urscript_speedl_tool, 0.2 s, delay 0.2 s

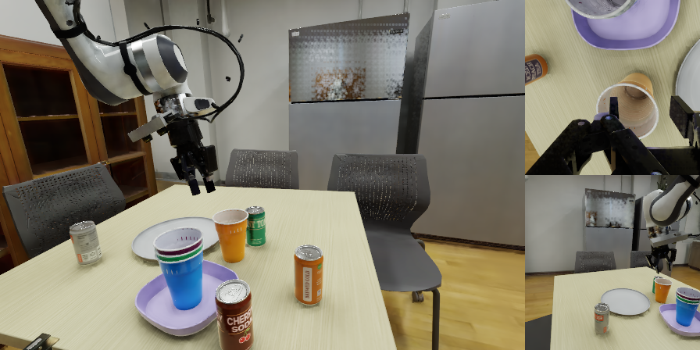R -149 185 580, 25 96 -14, -79 28 54, 51. Camera 384, -1 26 97, 100 4 0

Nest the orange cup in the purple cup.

speedl(in_tool([-0.002, 0.002, -0.004, -0.02, 0.00, -0.01]), a=5)
rq_move(105)
